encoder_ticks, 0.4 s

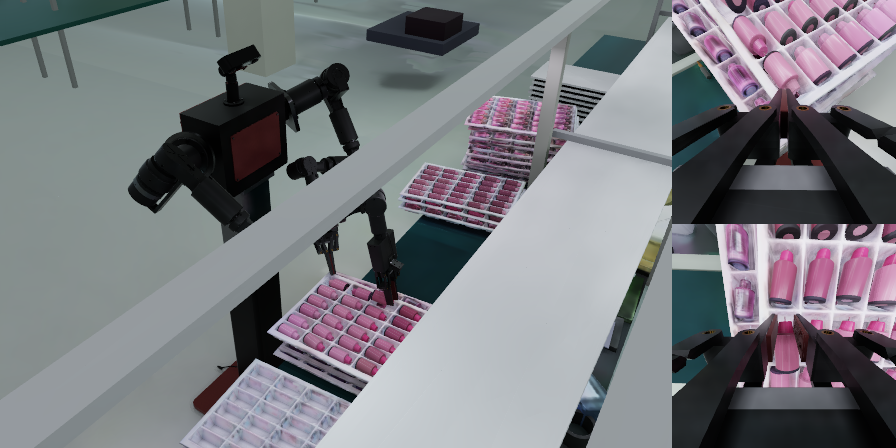R joints -33 89 81 -66 16 101 35, 582 -77 229, 23 1 -97, 3 -100 0, 20. L joints 45 99 -24 -103 -2 93 -67, 341 -45 208, 51 -37 -78, -59 -81 0, 0. Camera 1195 -1307 1435, -46 69 -56, 83 55 0
1668,3058,2967,1293,2235,3202,2448,20,2560,3172,1774,878,2022,3104,1287,0

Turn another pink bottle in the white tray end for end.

1715,3033,2938,1322,2295,3226,2220,15,2558,3171,1776,878,2020,3104,1286,0
